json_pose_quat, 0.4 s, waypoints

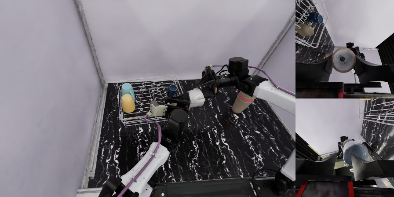R 348 45 326, 3 98 -19, -17 -18 -97, 53. L 322 106 290, 97 -21 -10, 9 -3 100, 67. Camera -115 290 836, 64 -3 -77, -5 -100 0
{"right": {"position": [0.348, 0.045, 0.326], "rotation": [0.634, -0.768, 0.076, 0.043], "gripper": 0.053}, "left": {"position": [0.322, 0.106, 0.290], "rotation": [0.519, 0.578, 0.462, 0.427], "gripper": 0.067}}

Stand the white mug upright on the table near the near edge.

{"right": {"position": [0.347, 0.044, 0.326], "rotation": [0.634, -0.769, 0.075, 0.041], "gripper": 0.000}, "left": {"position": [0.322, 0.106, 0.292], "rotation": [0.519, 0.576, 0.464, 0.429], "gripper": 0.026}}
